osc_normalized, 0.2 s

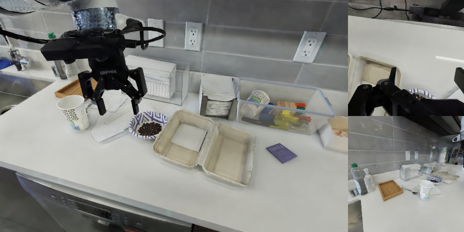R 349 -144 211, -17 -17 -97, -16 98 -14, 83. Camera 37 -372 495, 75 22 -62, 30 -95 2

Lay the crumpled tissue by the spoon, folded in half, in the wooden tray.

[0.126, 0.136, -0.022, 0.015, -0.021, 0.001, -0.72]
